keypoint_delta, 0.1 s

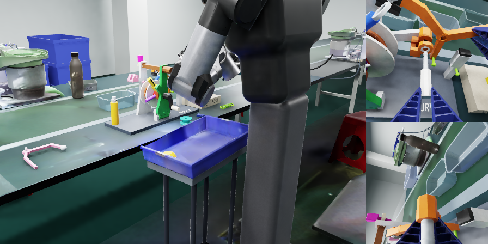R -19 299 1544, -95 21 23, 27 91 31, 14. L -5 343 1426, -58 46 67, 64 -26 72, 15. Camera 473, 0 33 94, 100 -1 0

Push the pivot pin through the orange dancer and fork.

R498503497504512504496487496 L500500500490503490509496511
